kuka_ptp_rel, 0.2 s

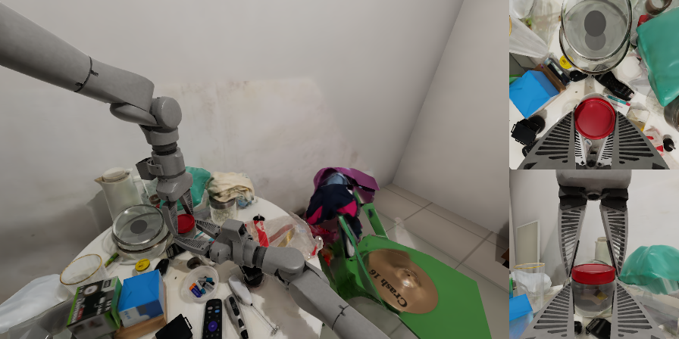R joints -40 -11 -37 -82 15 6 33, 507 243 151, 37 93 0, 93 -37 0, 69. L joints -86 32 157 -99 132 -11 54, 509 247 190, 0 0 -100, 95 -30 0, 70. Base. Camera 42 23 642, 87 0 -50, 0 -100 -1

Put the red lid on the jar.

R: PTP_REL {A1 0.00, A2 0.01, A3 0.01, A4 -0.02, A5 0.04, A6 0.04, A7 -0.06}
R: GRIP(28.4)
L: PTP_REL {A1 0.25, A2 0.92, A3 0.71, A4 1.55, A5 10.11, A6 14.13, A7 1.25}
L: GRIP(65.5)
